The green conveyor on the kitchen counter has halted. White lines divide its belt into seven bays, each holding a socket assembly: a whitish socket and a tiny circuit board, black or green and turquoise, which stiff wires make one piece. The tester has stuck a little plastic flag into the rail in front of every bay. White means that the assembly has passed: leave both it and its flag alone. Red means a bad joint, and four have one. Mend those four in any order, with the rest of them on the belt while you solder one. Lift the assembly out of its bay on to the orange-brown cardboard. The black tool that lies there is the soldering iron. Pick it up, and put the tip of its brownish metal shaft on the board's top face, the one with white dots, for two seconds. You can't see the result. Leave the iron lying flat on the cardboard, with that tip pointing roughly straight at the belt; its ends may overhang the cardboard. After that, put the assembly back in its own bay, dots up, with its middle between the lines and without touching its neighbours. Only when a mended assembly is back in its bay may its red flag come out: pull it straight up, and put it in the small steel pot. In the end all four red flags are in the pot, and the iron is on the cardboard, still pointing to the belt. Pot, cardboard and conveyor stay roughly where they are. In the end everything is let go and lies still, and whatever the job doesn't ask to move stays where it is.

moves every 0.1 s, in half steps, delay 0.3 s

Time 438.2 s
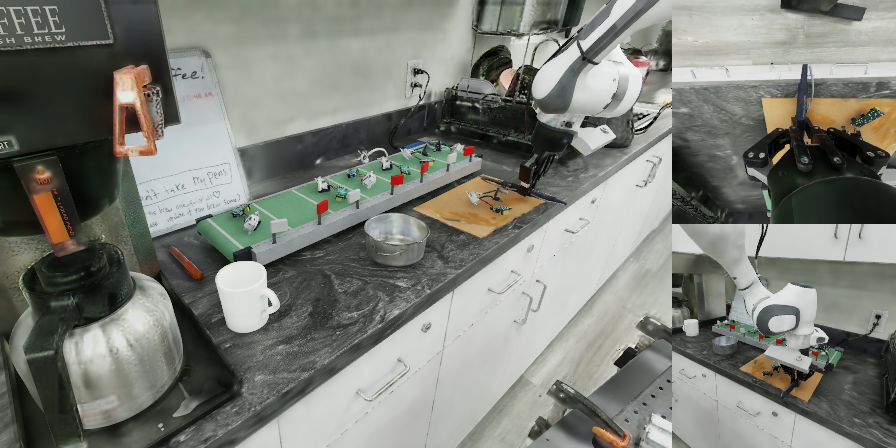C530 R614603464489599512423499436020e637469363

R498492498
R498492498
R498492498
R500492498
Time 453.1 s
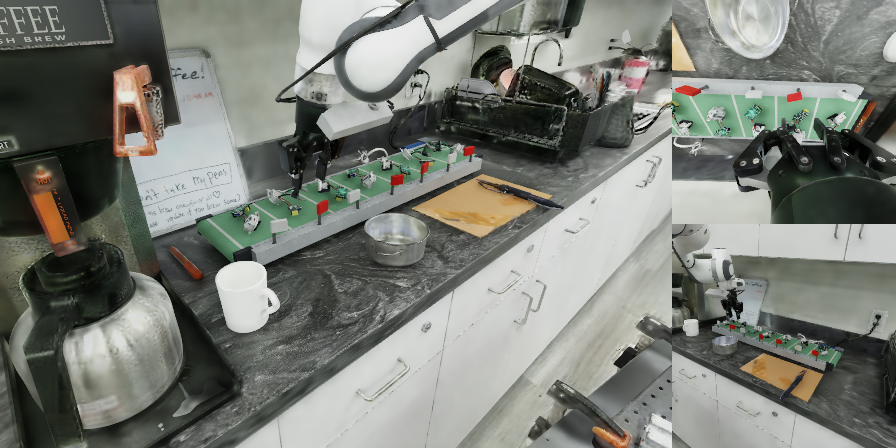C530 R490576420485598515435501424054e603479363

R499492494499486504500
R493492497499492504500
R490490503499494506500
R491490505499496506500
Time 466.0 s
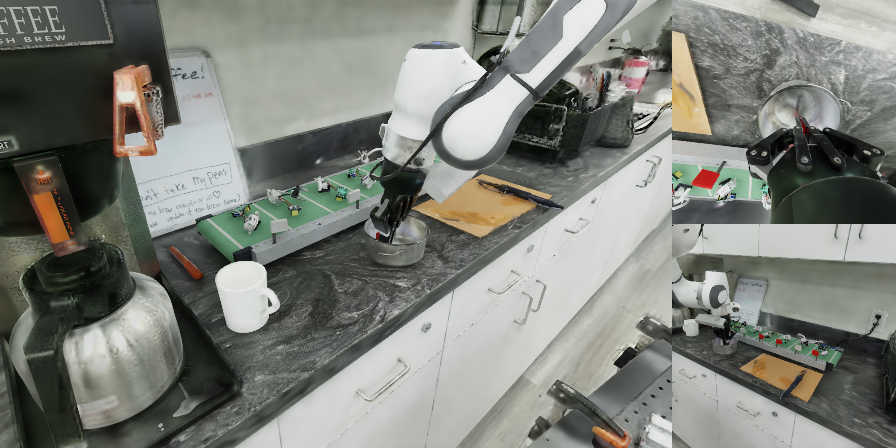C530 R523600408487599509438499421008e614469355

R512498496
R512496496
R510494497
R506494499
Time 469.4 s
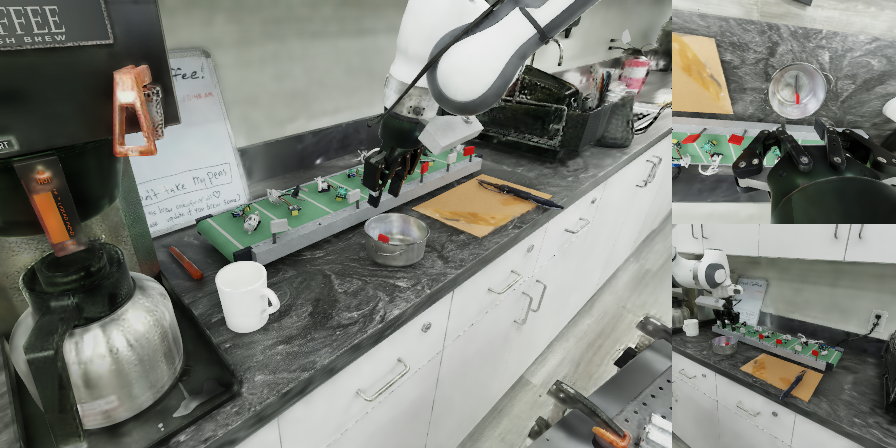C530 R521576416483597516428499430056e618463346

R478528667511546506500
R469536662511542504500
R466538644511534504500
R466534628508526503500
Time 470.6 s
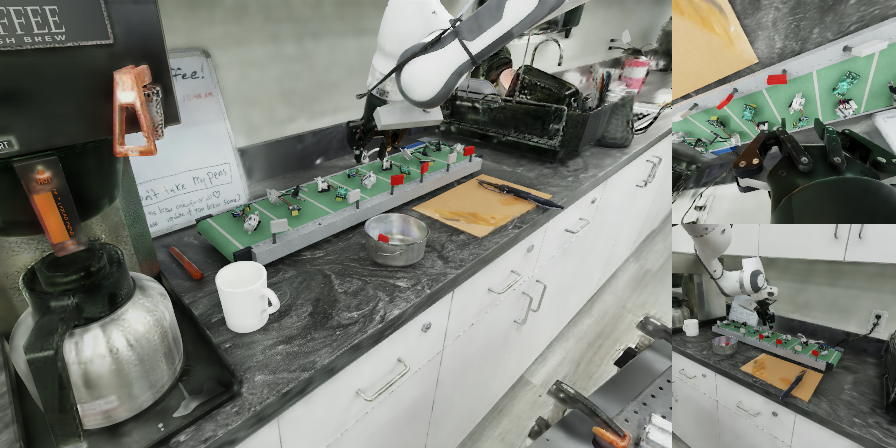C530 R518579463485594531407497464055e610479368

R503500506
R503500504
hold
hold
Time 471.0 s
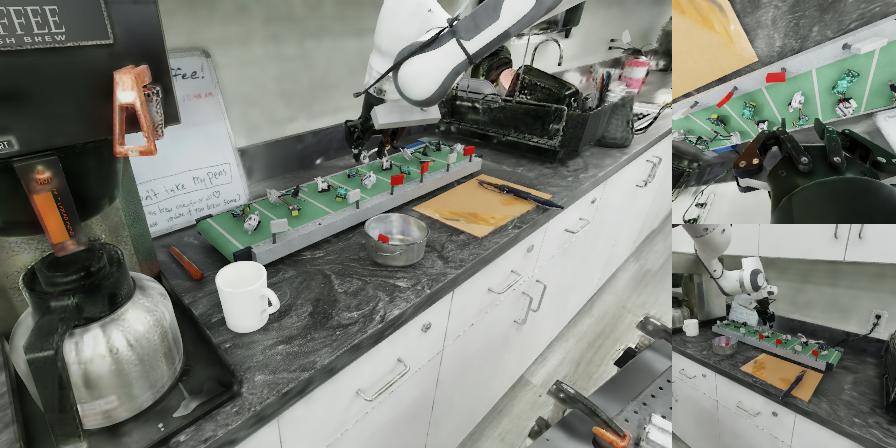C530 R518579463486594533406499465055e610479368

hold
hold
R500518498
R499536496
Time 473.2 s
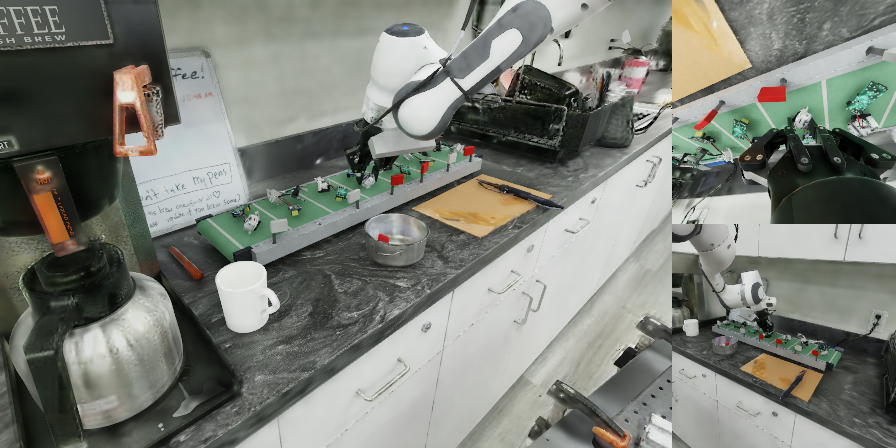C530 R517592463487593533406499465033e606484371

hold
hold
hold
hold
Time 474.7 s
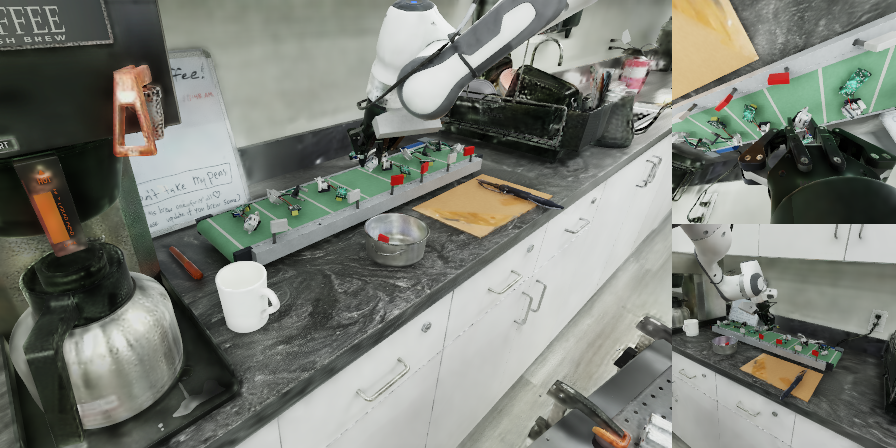C530 R524576465486592536406499466033e613475364

R692502448496488499490
R686500447498488498490
R682496447500488498490
R676492448500488500490
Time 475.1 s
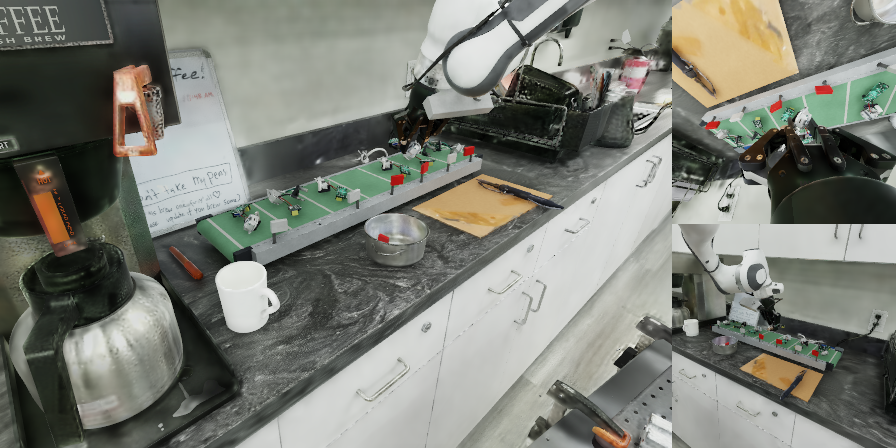C530 R553575461487593533407499464033e623466354

R663518452502490500490
R649544458502490500490
R602582467502490498490
R560610479502490500490
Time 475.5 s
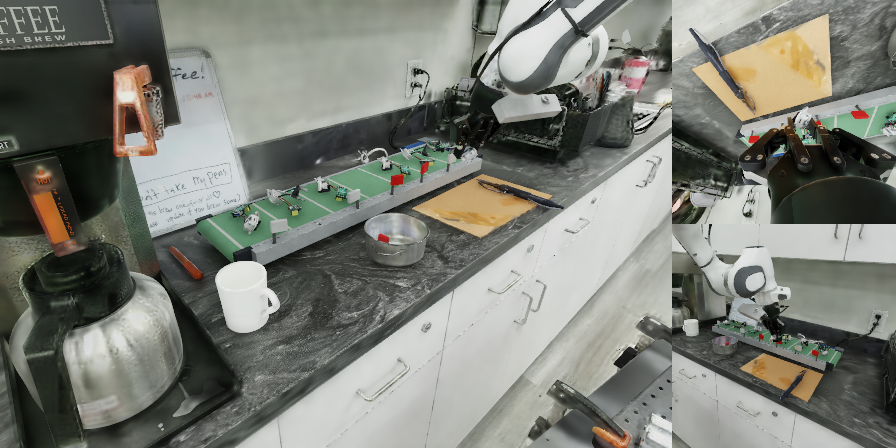C530 R581576456486594532407499463033e630461345

R517608491502492500490
R492602503500492502490
R484576514500492502490
R481556519500494502490
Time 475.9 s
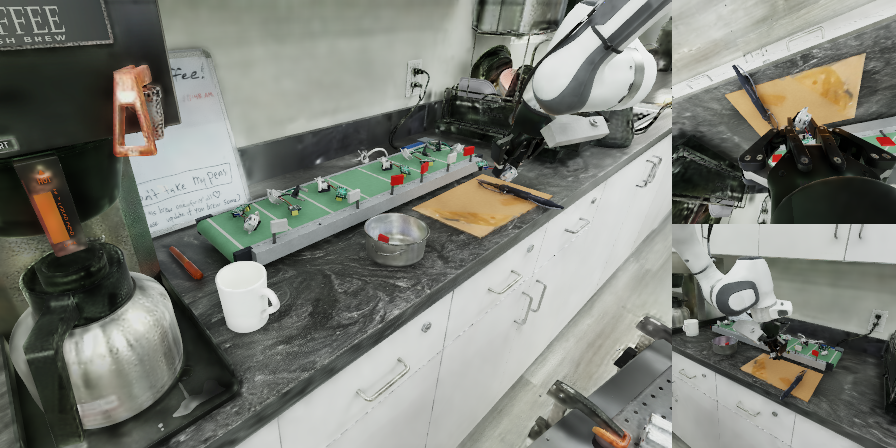C530 R594590450487594533408500462033e632461345

R481540519
R479530521
R479520521
R479512521
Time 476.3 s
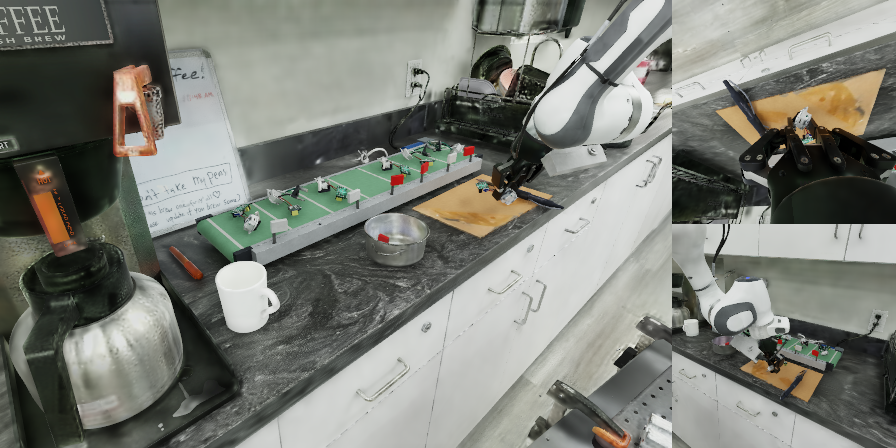C530 R594598450486594532408500460033e632463351

R479508521
R481504521
R481504521
R481504521
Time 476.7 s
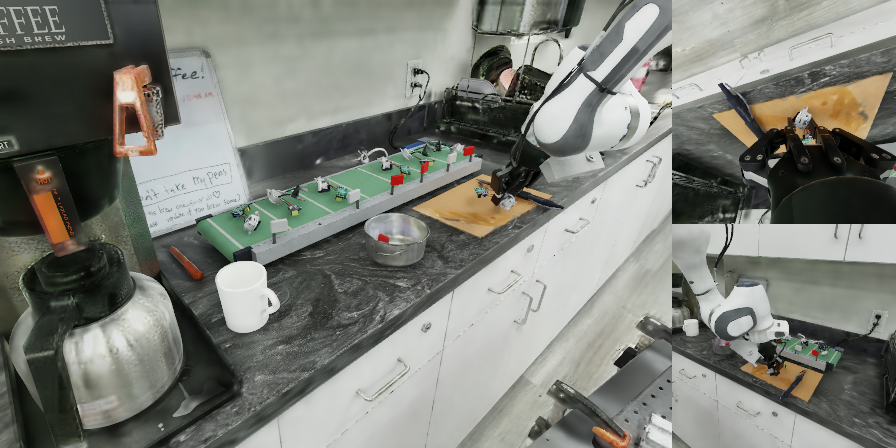C530 R594600450486594532408500460033e632464353

R483506519
R488506514
R493506507
R498502502
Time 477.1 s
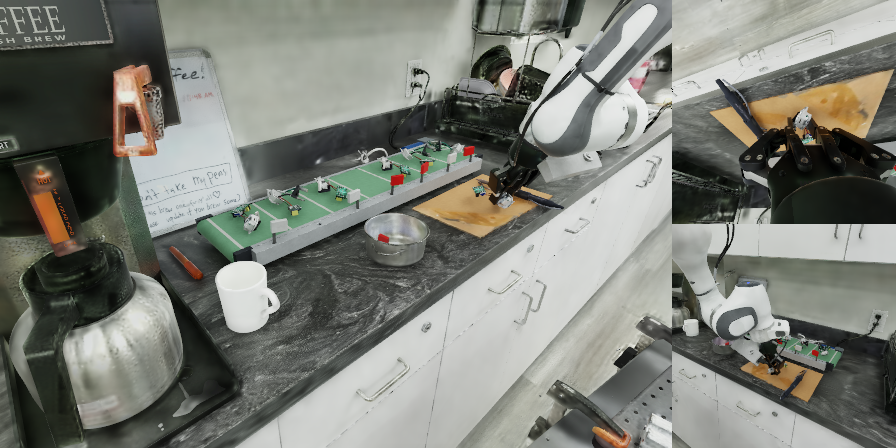C530 R592600452485593533409500459033e632465355

R502500500
R504498497
R504496497
R501496496
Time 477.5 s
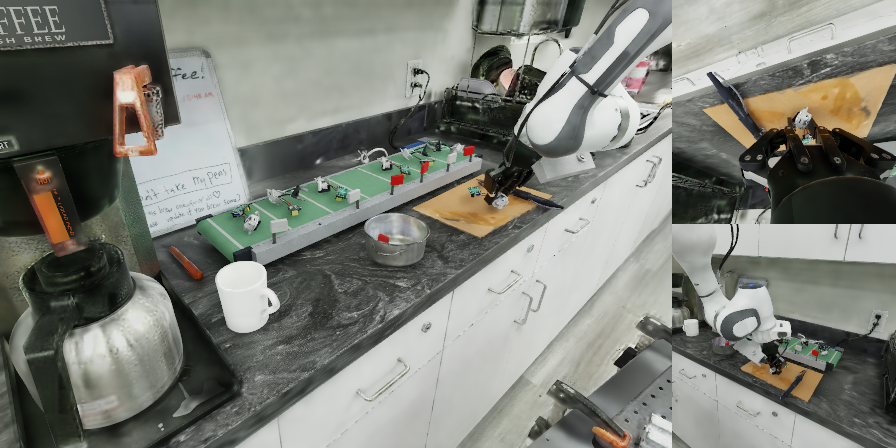C530 R591601453485593532409499459033e631465356

R501496496
R501496496
R501496496
R501496496
R501496496
R501496496
R501496496
R501498496
R501498496
R501500496
R503502495
R501502496
hold
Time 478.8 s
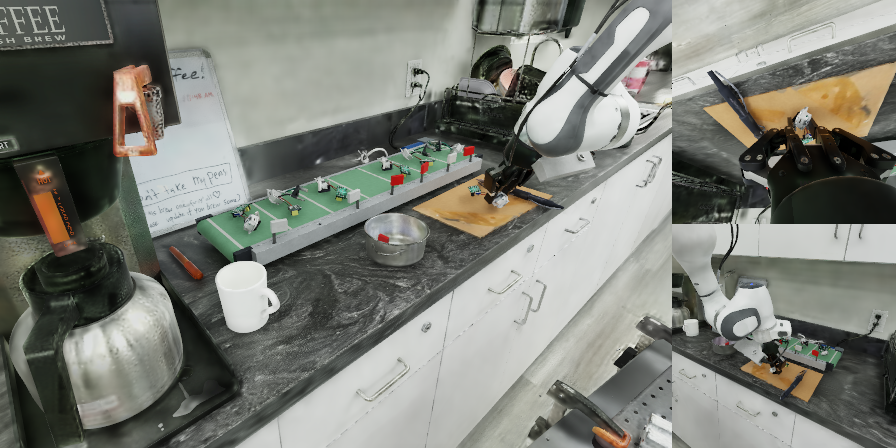C530 R592601453485593533409500459033e631465356

hold
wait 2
R500500500500500500522
R500498500500500500522
R500498500500500500522
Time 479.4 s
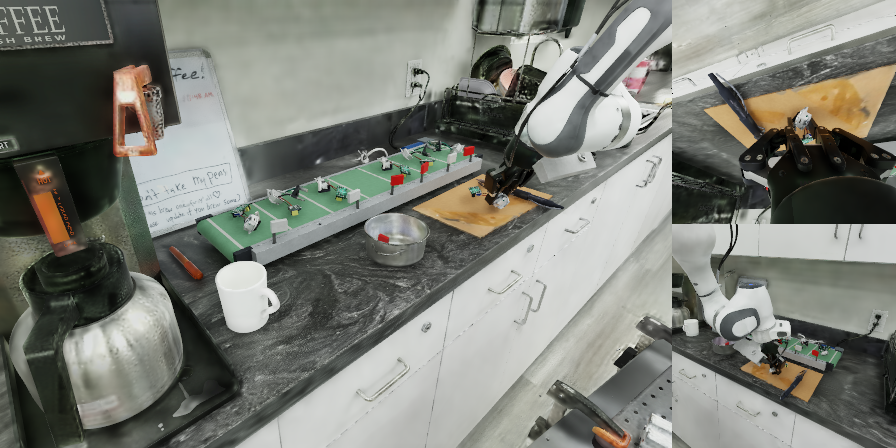C530 R592601452485593532409500459033e631465356

R500498500500500500515
R500500500500500500506
hold
R500472500
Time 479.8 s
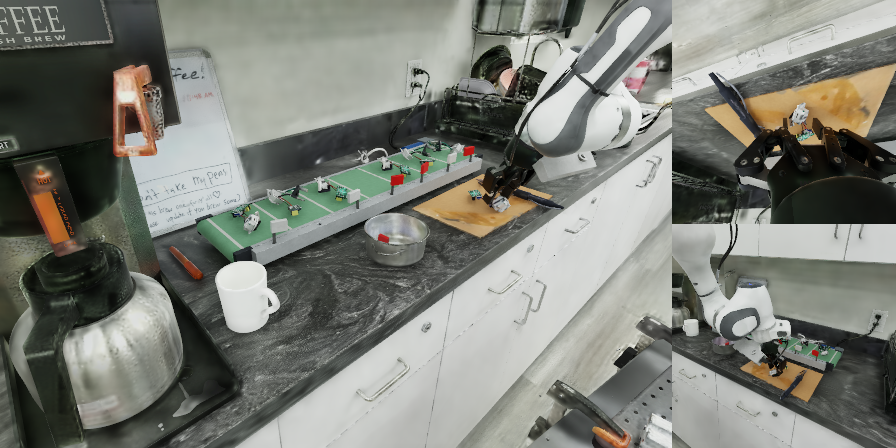C530 R592600453485593533409500459055e631465356

R500442500
R522414527493486497491
R547396556487470494491
R567422587484458490494
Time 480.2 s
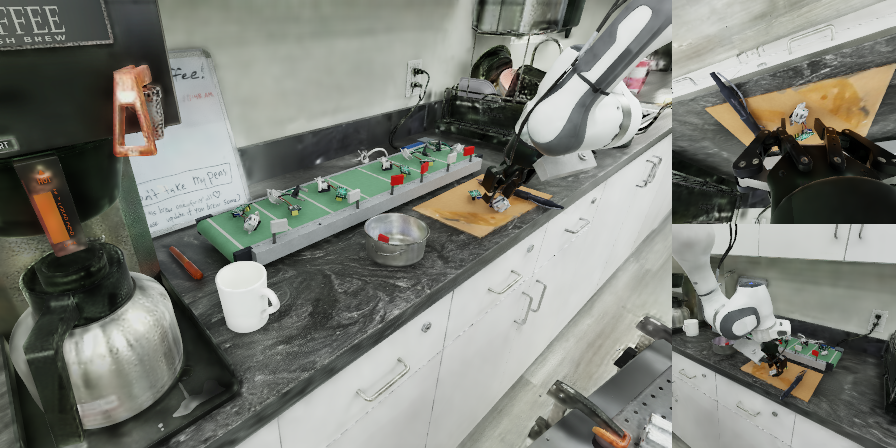C530 R592599452485593532409500459055e632464354

R577460610482452490500
R559500601485460496500
R539530587488468500500
R515540564494478503500
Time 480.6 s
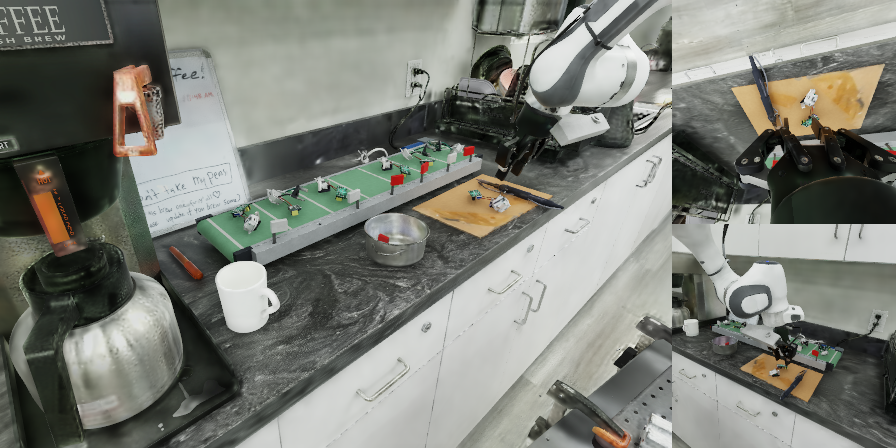C530 R601585459488597523416503446046e635462350

R501536546496486503500
R495526533498490502500
R496514527500492502500
R497508523502492502500
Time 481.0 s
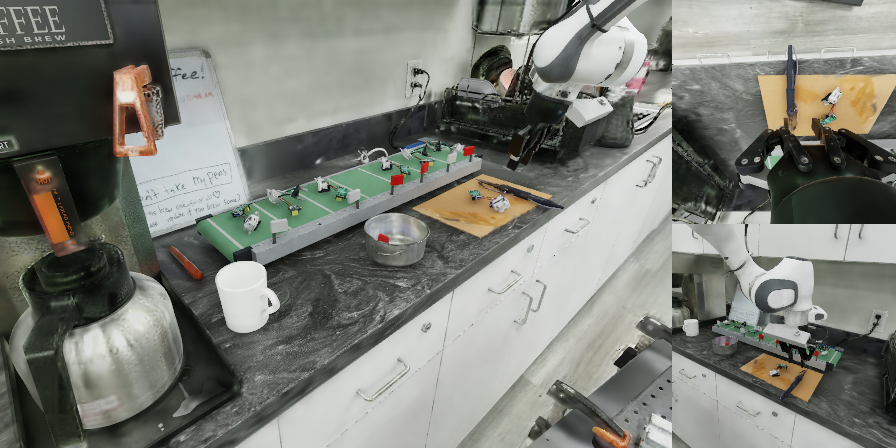C530 R607587467487598517422500437047e638465356

R497508521502494502500
R497510519
R498510514
R499508510
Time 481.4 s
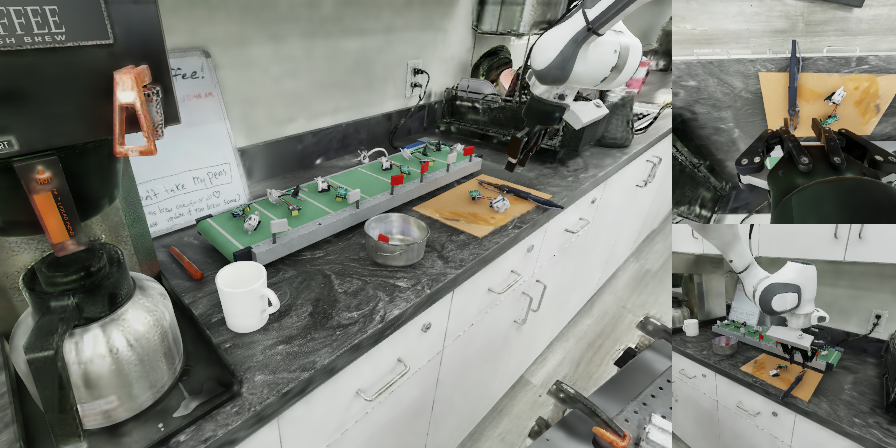C530 R606588469486598517424500435047e638466359

R501504506
hold
hold
R498496498
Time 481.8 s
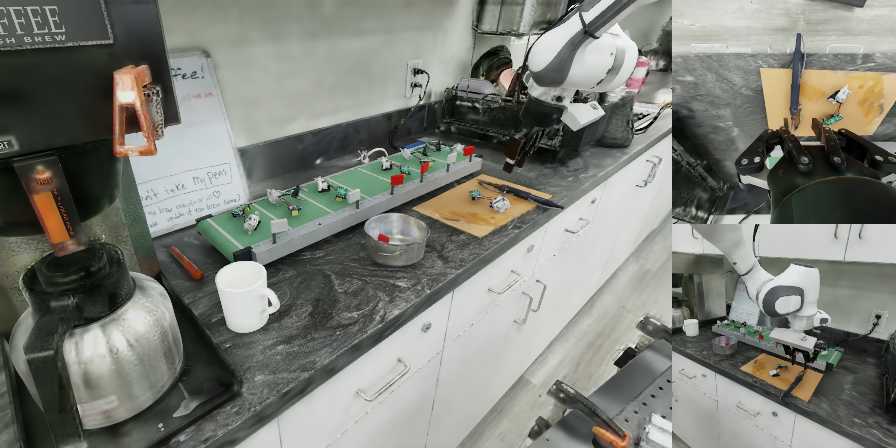C530 R606589471485598516424500435047e639467360

R500496498
hold
R502496498
R502498498
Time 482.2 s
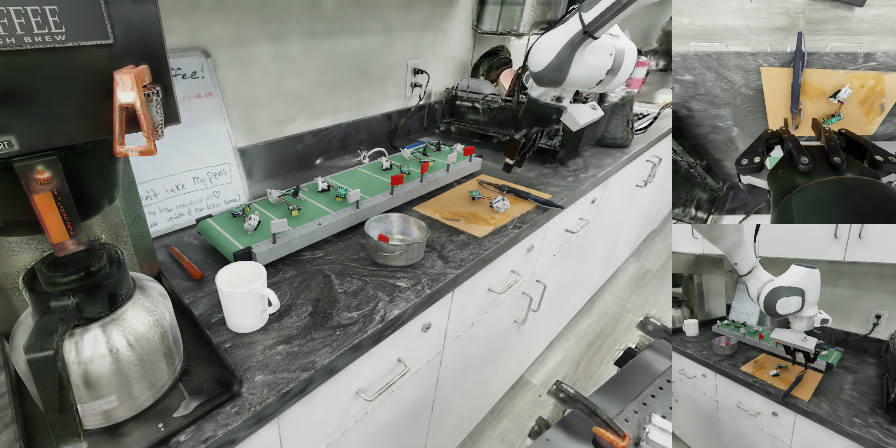C530 R606589471485598516425499434047e639467361

R502498498
R501498496
R501498496
R501498496
R501498496
R501498496
R501498496
R501500496
R501500496
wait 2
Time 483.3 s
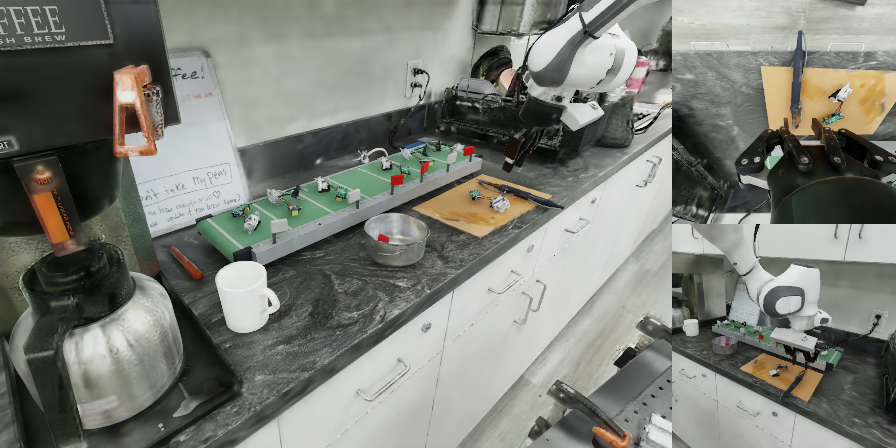C530 R606589471485597517424500434047e639467360

hold
hold
hold
R518510483
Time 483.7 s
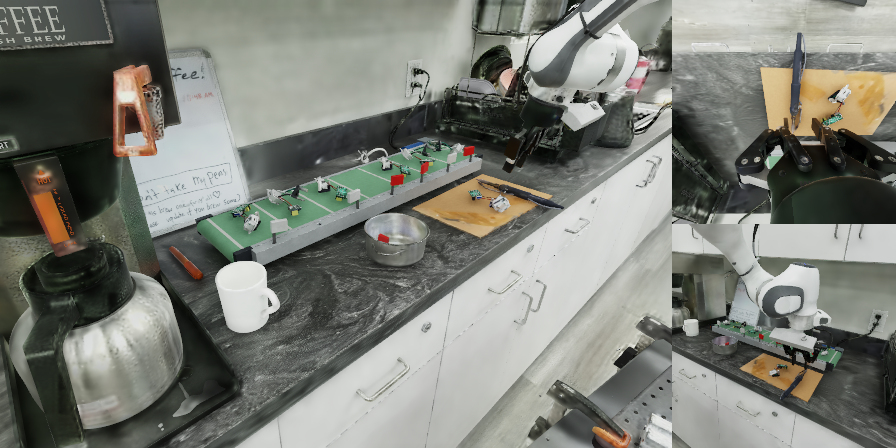C530 R606589470485597517424500435047e639467360

R534520467
R539550462
R535576463
R521578475
R506576487
R498554500
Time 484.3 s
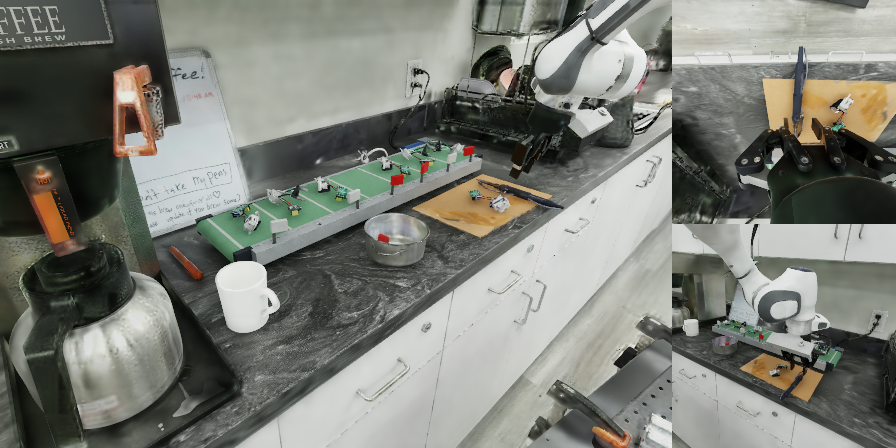C530 R612594466487598517423501436047e640467360

R495534509
R496518513
R498510512
R498508512
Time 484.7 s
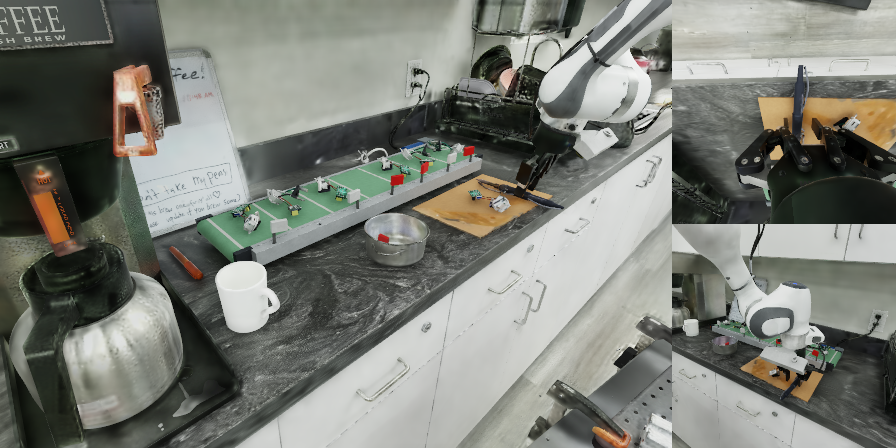C530 R613602463486598517423500436047e641468362

R498508512
R496508513500496502460
R494508511498496502460
R493506509498498502460
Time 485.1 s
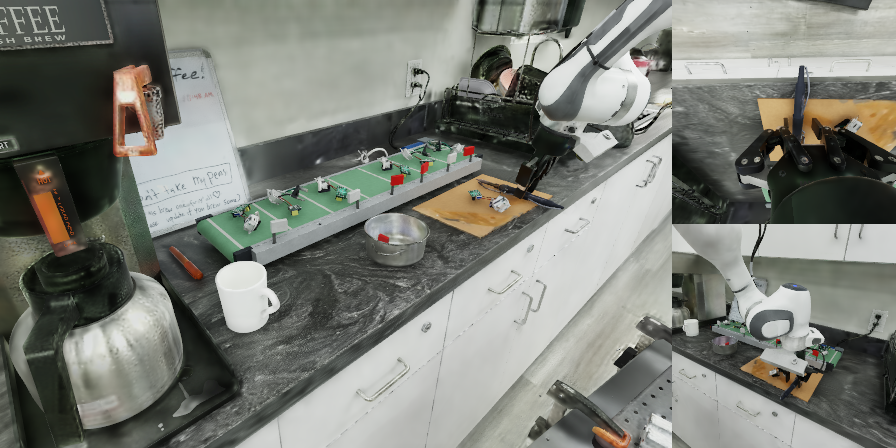C530 R613602463486598517424501435047e641469363

R495504505498500502467
R496502503498500502477
R498500498498500500480
R497500496498500500480
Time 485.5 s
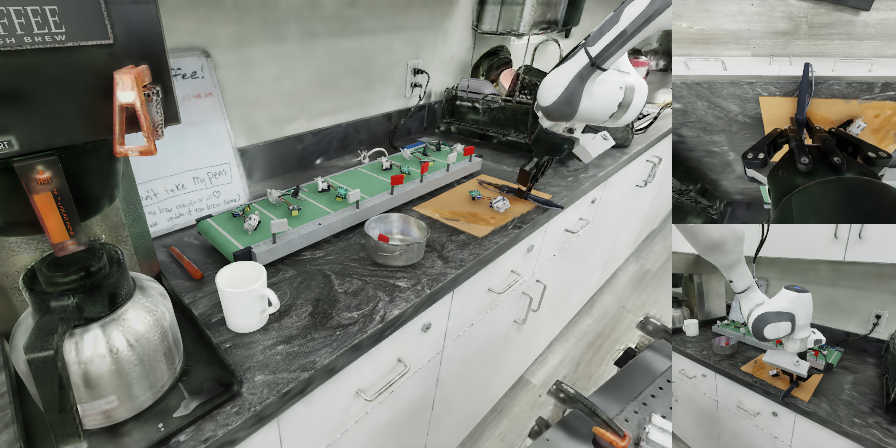C530 R613603465485597517425500434020e641469364

R499500496498500500480
R499500496
R499500496
R499500496
R499500496
hold
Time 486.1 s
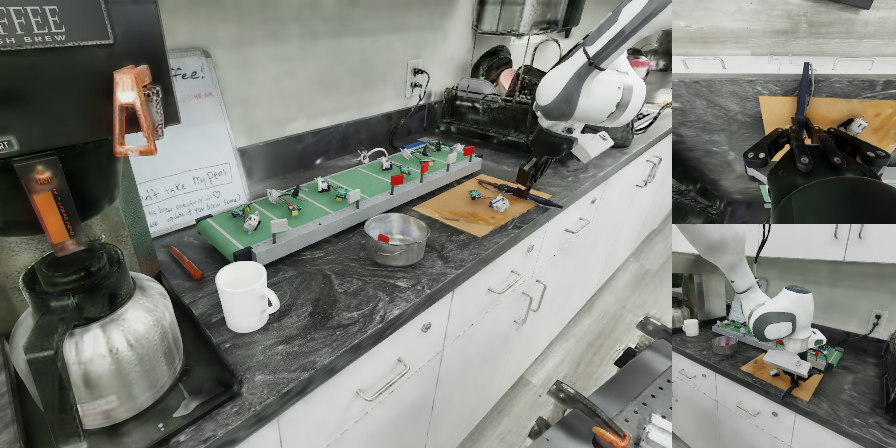C530 R613603465485597517425500434020e641470364

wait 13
R500476498
R500452498
R492408487491506491490
R486364484483514482490
R469344466474524472490
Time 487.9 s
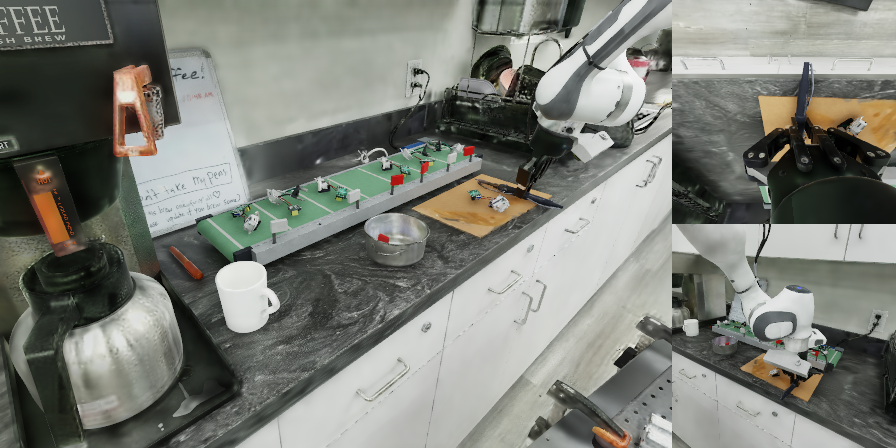C530 R612603464485598515425498434020e640469363

R457340454466530462490
R448364445459534457490
R446390447457536458490
R446424459455538458490
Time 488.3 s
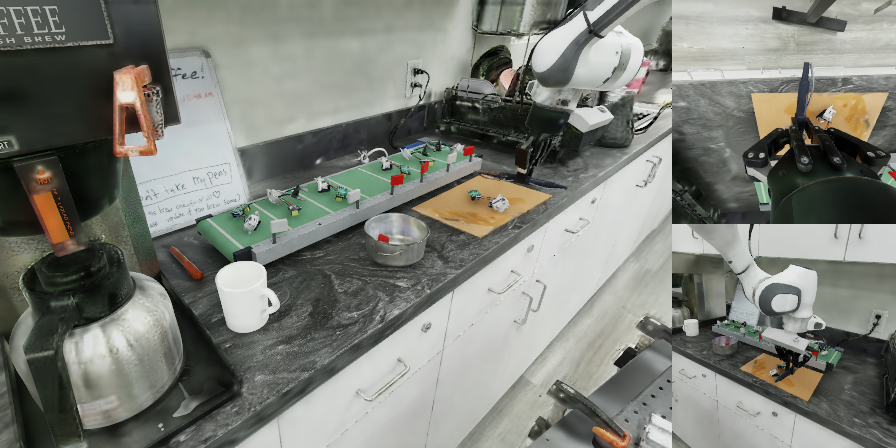C530 R606586457494600499421494439020e637465357

R443448472452538461490
R453494495461532467490
R462532516468528474490
R484556531483520480490
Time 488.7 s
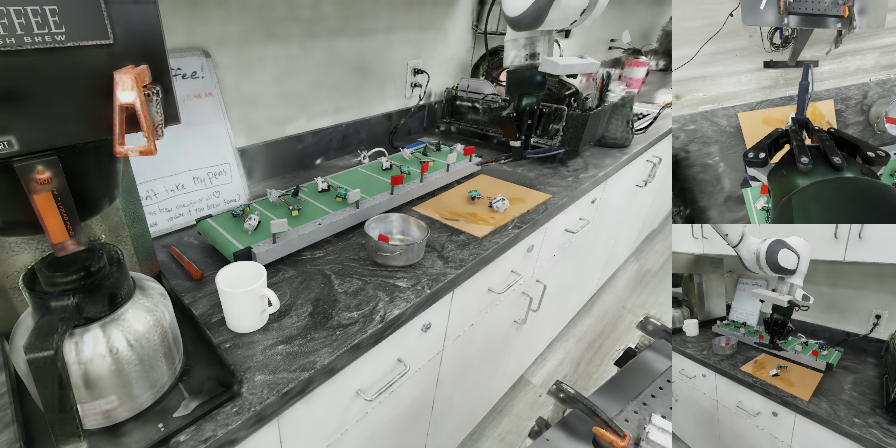C530 R595569442510595472412495452020e631466356

R502560538494514485490
R510540539502510488490
R513518536506508489490
R513500534508508489490
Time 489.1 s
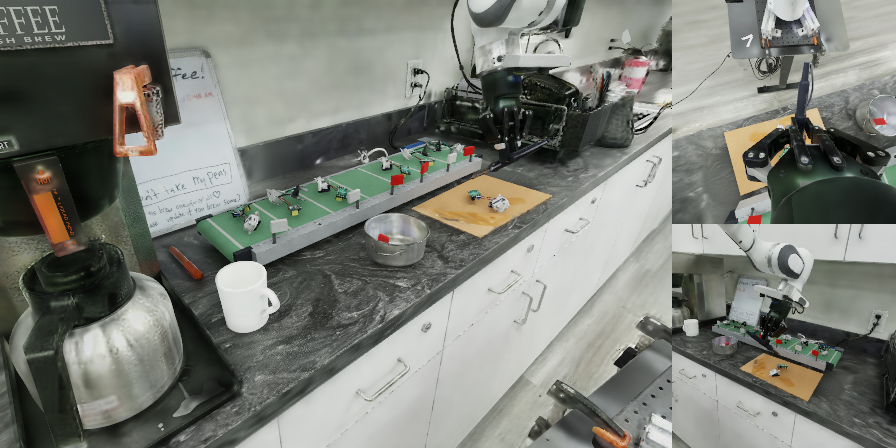C530 R588574439514588455408494460020e628472367

R515494532508506489490
R515496530508506489490
R514500528508506489490
R511502523507506491490
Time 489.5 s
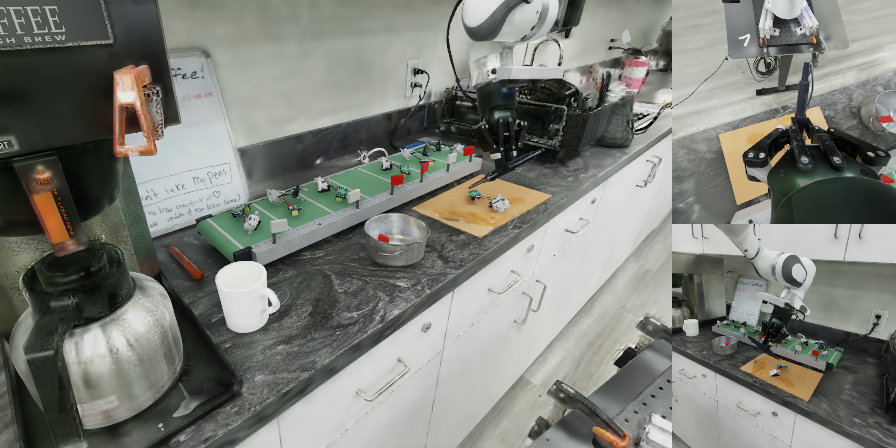C530 R588576440514588454408494461020e628475370

R506504515505504495490
R503504510
R501504506
hold
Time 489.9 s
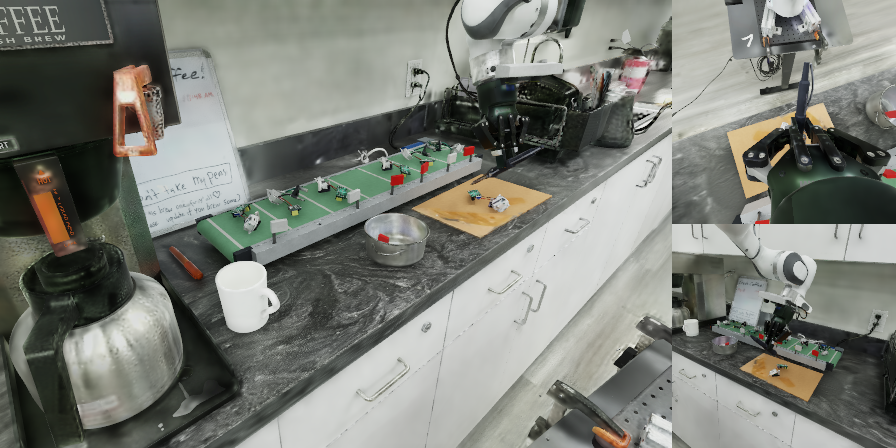C530 R590576443517588456407500463020e627475370

hold
hold
R500502498
R501506496500500500490
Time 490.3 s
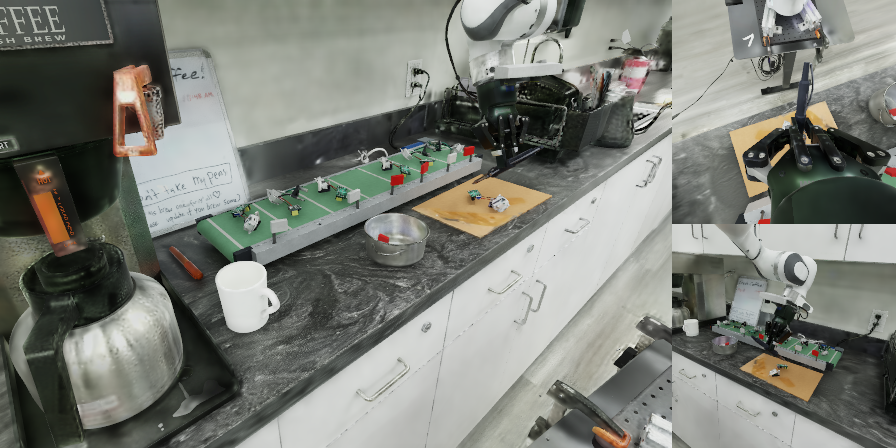C530 R590576443517589457407500464020e627476371

R503508492
R504510487498500500490
R504510485
R506512483496500499490
R508512483
R507512481
R507510479
R507510479496500499490
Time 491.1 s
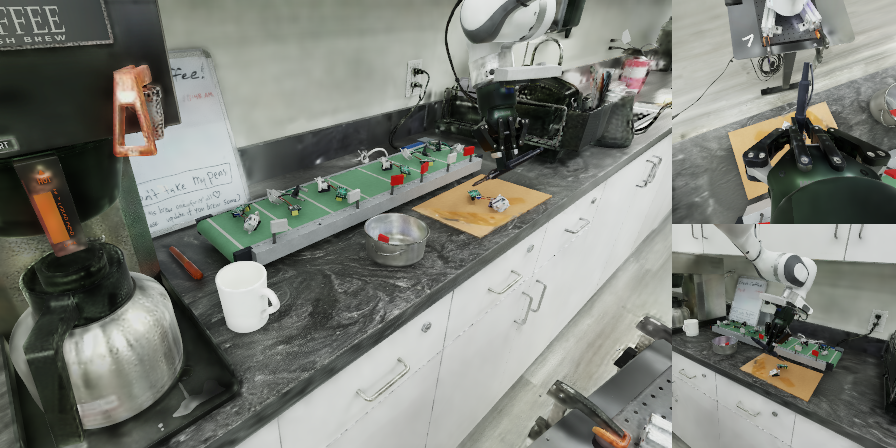C530 R591578443517588456407500464020e627476371

R507508479
R507508479
R509508478496500499490
R509510478
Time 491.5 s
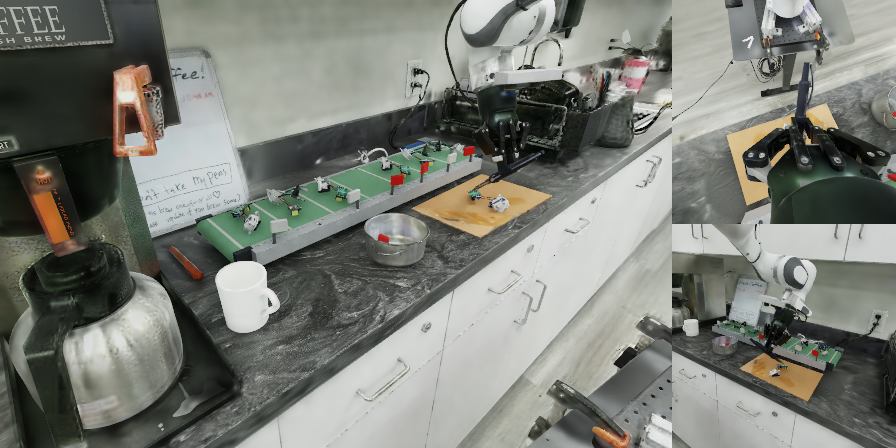C530 R591579442518587455407500464020e627476371

R500500500500500500490
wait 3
R500502498
R501502496
R501502496
R501502496
R501504496
R501504496
R501504494
R501504494
R503504493
R503506493
R503506493498500500490
R503504493
R503504493
R501502496
